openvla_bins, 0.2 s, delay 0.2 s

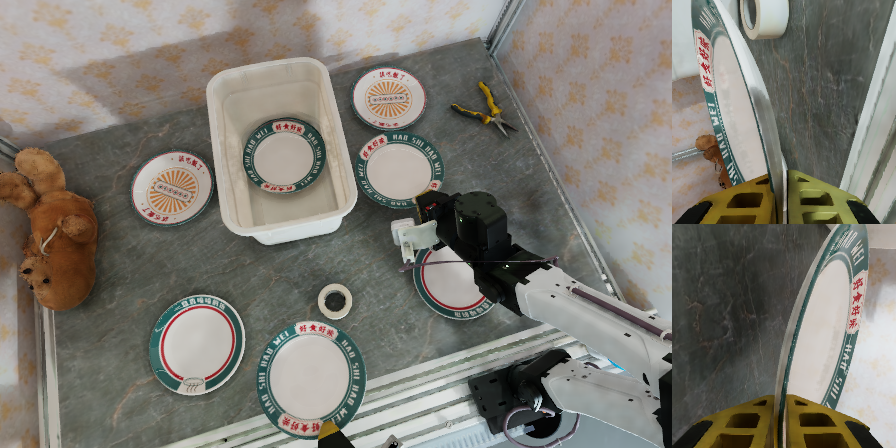R 167 -44 714, -37 -51 77, -27 -74 -62, 5. L -11 326 577, -33 -60 72, 18 71 68, 4. Camera 753, 0 -30 -95

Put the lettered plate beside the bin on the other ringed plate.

128 128 128 128 128 128 0 128 127 126 129 128 129 0
